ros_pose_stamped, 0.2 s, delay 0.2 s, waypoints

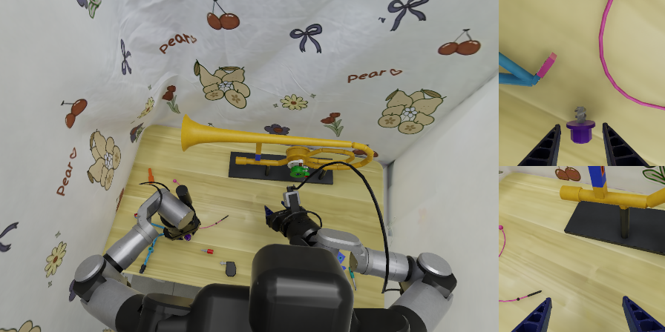R 383 -14 196, 67 45 -59, 40 -89 -22, 60. L 301 284 25, -1 -1 -100, 48 -88 0, 38. Camera 20 56 1292, 41 2 -91, 7 -100 1
right_pose: {position: {x: 0.3830, y: -0.0144, z: 0.1958}, orientation: {x: -0.881, y: -0.139, z: -0.410, w: 0.190}}
right_gripper: {position: 0.0602}
left_pose: {position: {x: 0.3007, y: 0.2839, z: 0.0251}, orientation: {x: 0.968, y: 0.249, z: -0.008, w: 0.004}}
left_gripper: {position: 0.0376}

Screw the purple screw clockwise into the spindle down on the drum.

right_pose: {position: {x: 0.3832, y: -0.0153, z: 0.1965}, orientation: {x: -0.881, y: -0.135, z: -0.412, w: 0.188}}
right_gripper: {position: 0.0595}
left_pose: {position: {x: 0.3007, y: 0.2839, z: 0.0151}, orientation: {x: 0.969, y: 0.248, z: -0.008, w: 0.004}}
left_gripper: {position: 0.0381}
